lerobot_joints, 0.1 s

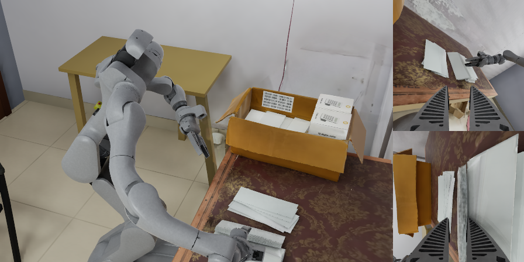R joints -21 -64 -47 -69 94 -67 38, 448 -204 64, 15 83 -54, -9 -53 -84, 39. L joints 116 8 -34 -142 -36 42 -59, 222 138 156, 53 -76 -37, -43 -62 66, 49. Base. Camera 478 -1348 1301, -15 81 -56, 98 19 0
{"right_j1.pos": -20.9, "right_j2.pos": -63.7, "right_j3.pos": -46.6, "right_j4.pos": -68.6, "right_j5.pos": 94.3, "right_j6.pos": -67.0, "right_j7.pos": 37.7, "right_grip.pos": 33, "left_j1.pos": 115.5, "left_j2.pos": 8.0, "left_j3.pos": -34.0, "left_j4.pos": -142.4, "left_j5.pos": -35.6, "left_j6.pos": 42.4, "left_j7.pos": -58.6, "left_grip.pos": 41, "forward.pos": 0.0, "left.pos": 0.0, "turn_left.pos": 0.0}

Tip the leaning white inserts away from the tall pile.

{"right_j1.pos": -20.2, "right_j2.pos": -64.9, "right_j3.pos": -48.2, "right_j4.pos": -71.3, "right_j5.pos": 100.9, "right_j6.pos": -67.0, "right_j7.pos": 31.0, "right_grip.pos": 33, "left_j1.pos": 115.5, "left_j2.pos": 8.0, "left_j3.pos": -34.0, "left_j4.pos": -142.4, "left_j5.pos": -35.6, "left_j6.pos": 42.4, "left_j7.pos": -58.6, "left_grip.pos": 41, "forward.pos": -0.1, "left.pos": 0.2, "turn_left.pos": 0.0}
